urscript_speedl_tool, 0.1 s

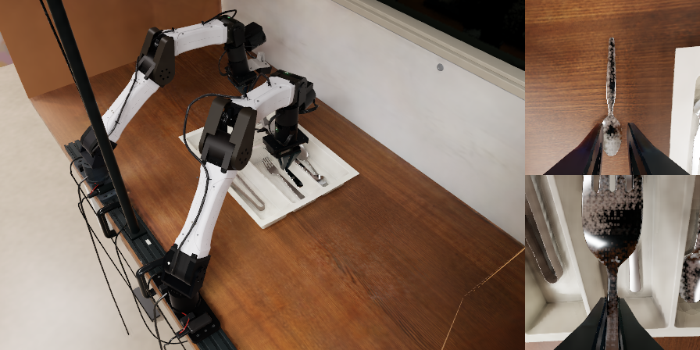R 46 884 950, -2 100 -5, 88 4 48, 9. L -68 914 1327, 13 99 9, 51 1 -86, 20. Camera 987, -1 70 72, 100 1 0

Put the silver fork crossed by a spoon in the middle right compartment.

speedl(in_tool([0.013, 0.008, 0.021, -0.04, 0.02, -0.06]), a=5) # right
rq_move(242) # right
speedl(in_tool([-0.002, -0.001, 0.011, -0.01, -0.03, 0.01]), a=5) # left
rq_move(203) # left
